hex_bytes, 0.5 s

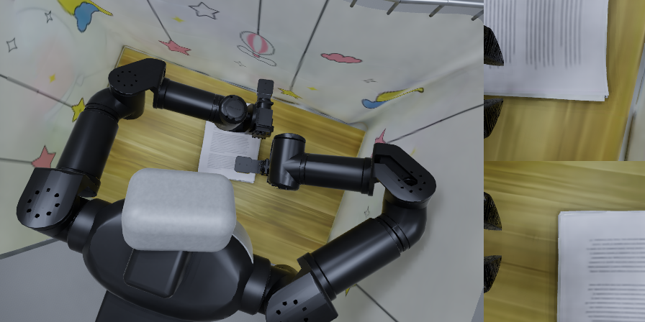R 114 1038 31, 3 100 0, 15 0 99, 27. L 55 1037 172, 0 100 0, 99 0 -14, 35. Camera 1125, 0 100 7, 100 0 0

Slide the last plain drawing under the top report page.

7FB8018017FD7FA7FCB2D7FC7837428008008009DC
